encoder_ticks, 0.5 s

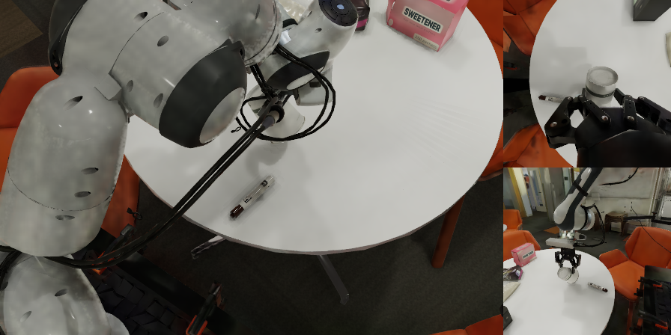R joints -19 28 14 -119 17 143 68, 578 9 118, -1 31 -95, 100 2 -1, 69. Camera -85 -378 1162, 42 28 -86, 56 -83 0
1837,2367,2213,694,2243,3675,2818,69

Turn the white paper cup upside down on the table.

1604,2588,2355,847,2494,3445,2520,69
